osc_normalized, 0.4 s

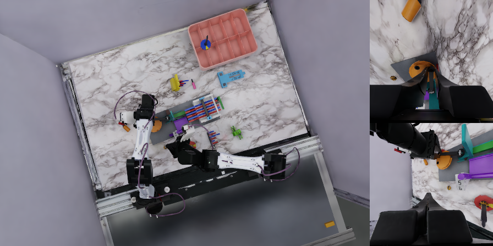R 219 131 174, 67 52 -52, 2 -72 -69, 0. L 370 204 50, 7 32 -95, 98 -22 0, 16. Camera 228 49 1462, 5 -1 -100, -29 -96 0

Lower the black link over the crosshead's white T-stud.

[0.000, 0.000, 0.000, 0.000, 0.000, 0.000, 1.00, -0.082, 0.008, 0.000, -0.005, 0.000, 0.192, 1.00]
